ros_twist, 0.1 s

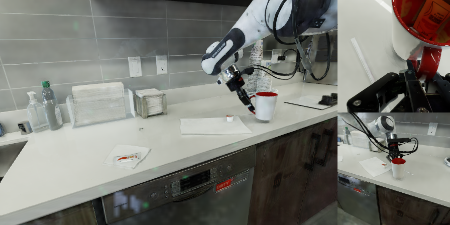R 632 -271 57, -42 -39 -82, -68 73 1, 12. Camera 42 398 314, 88 -36 -31, -40 -92 -5

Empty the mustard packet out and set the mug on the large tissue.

twist: {linear: {x: -0.007, y: 0.129, z: 0.124}, angular: {x: 0.10, y: -0.11, z: 0.17}}
gripper: {position: 0.000}
